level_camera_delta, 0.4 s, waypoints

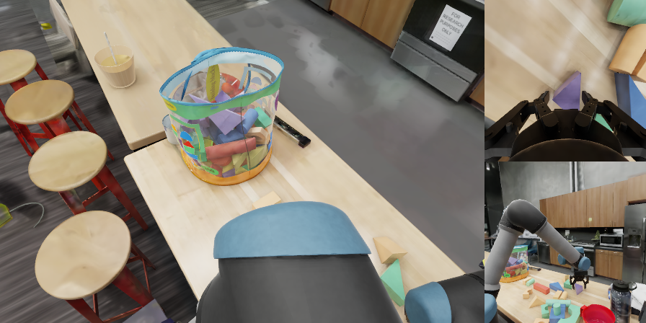R 418 765 147, -1 100 1, -95 -1 30, 71. Camera 790, 0 78 62, 100 0 0

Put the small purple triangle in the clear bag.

R500499500500501500457
